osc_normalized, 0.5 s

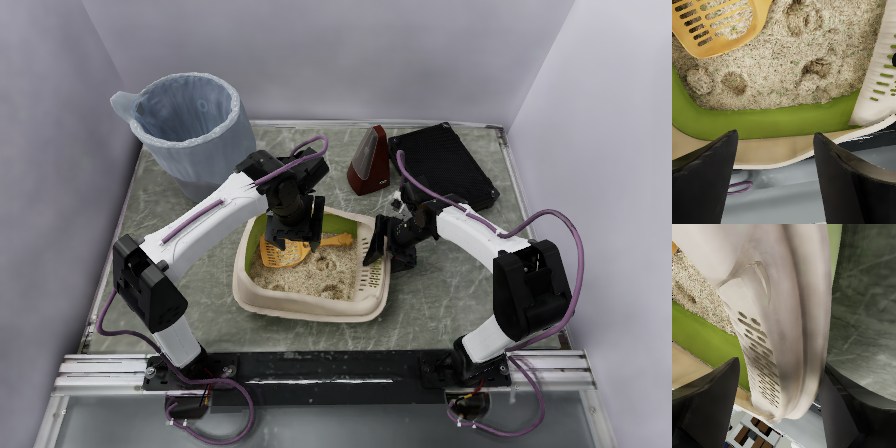R 229 -116 86, 4 53 -85, -8 -84 -53, 60. L 225 68 195, 18 -12 -97, -12 -99 10, 64. Camera -177 8 946, 52 -3 -86, -1 -100 2

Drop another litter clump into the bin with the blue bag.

[0.000, 0.000, 0.000, 0.000, 0.000, 0.000, 0.53, -0.199, -0.198, -0.243, -0.007, 0.154, -0.034, -0.48]
